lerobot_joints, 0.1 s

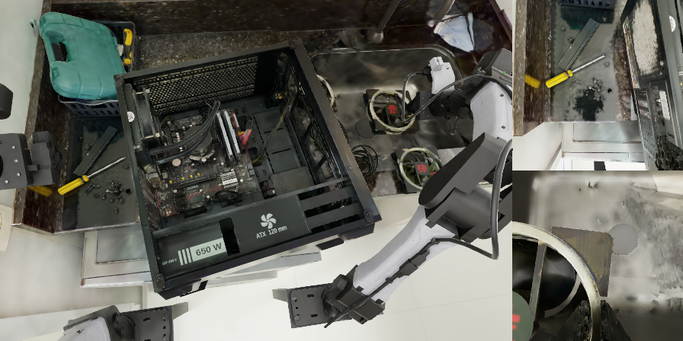R joints -40 124 106 -50 -21 -37, 429 -503 102, 49 7 -87, 4 -100 -6, 10. L joints 12 77 98 -85 7 10, 270 274 305, 45 -2 -89, 0 -100 3, 94. Camera 60 -2 739, 34 -12 -93, -13 -99 8
{"right_j1.pos": -39.5, "right_j2.pos": 124.3, "right_j3.pos": 105.7, "right_j4.pos": -50.1, "right_j5.pos": -21.4, "right_j6.pos": -37.4, "right_grip.pos": 10, "left_j1.pos": 12.5, "left_j2.pos": 76.8, "left_j3.pos": 98.0, "left_j4.pos": -85.1, "left_j5.pos": 7.1, "left_j6.pos": 10.3, "left_grip.pos": 100}

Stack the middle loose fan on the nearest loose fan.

{"right_j1.pos": -49.1, "right_j2.pos": 121.0, "right_j3.pos": 100.3, "right_j4.pos": -50.9, "right_j5.pos": -23.2, "right_j6.pos": -47.8, "right_grip.pos": 0, "left_j1.pos": 12.5, "left_j2.pos": 76.8, "left_j3.pos": 98.0, "left_j4.pos": -85.1, "left_j5.pos": 7.1, "left_j6.pos": 10.3, "left_grip.pos": 100}
